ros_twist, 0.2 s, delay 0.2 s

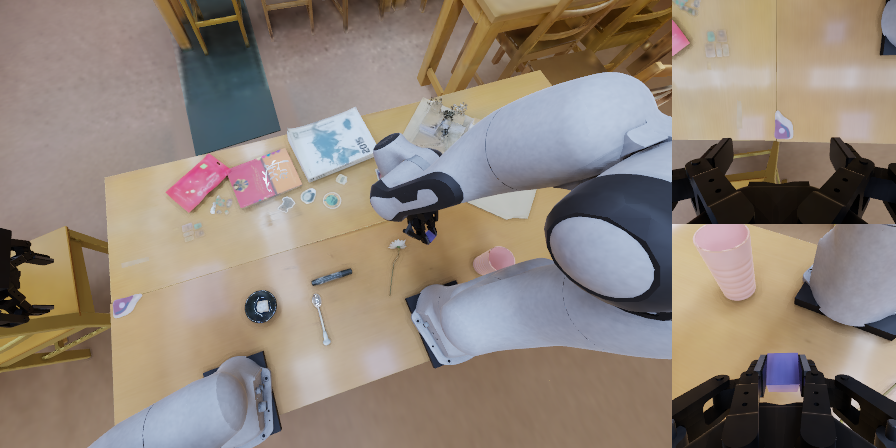R 207 -341 99, -61 -31 -72, -45 89 0, 27. L 317 497 340, 0 -1 -100, -100 1 0, 85. Camera 89 -1 862, 30 -11 -95, -33 -95 1

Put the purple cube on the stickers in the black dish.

right_twist: {linear: {x: 0.112, y: 0.251, z: 0.009}, angular: {x: 0.04, y: -0.07, z: 0.34}}
right_gripper: {position: 0.000}
left_twist: {linear: {x: 0.000, y: 0.000, z: 0.000}, angular: {x: 0.00, y: 0.00, z: 0.00}}
left_gripper: {position: 0.085}
